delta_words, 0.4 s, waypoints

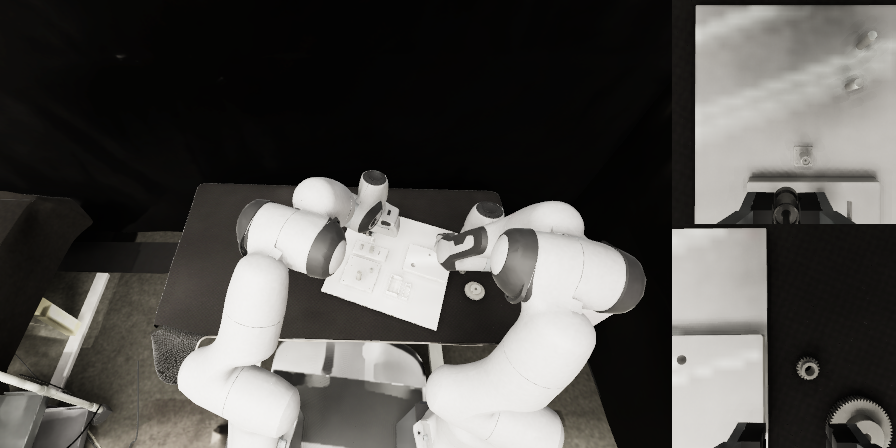R 413 1067 591, 3 100 -1, 94 -3 -35, 32. L 117 1081 719, 1 100 1, 94 -1 -34, 13. Camera 1152, 1 82 57, 100 -1 0

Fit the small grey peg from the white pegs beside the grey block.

R right 20 down 29 away 16 ccw 1 tipleft 2 L right 17 down 13 away 1 tipnear 1 tipleft 1 close 13
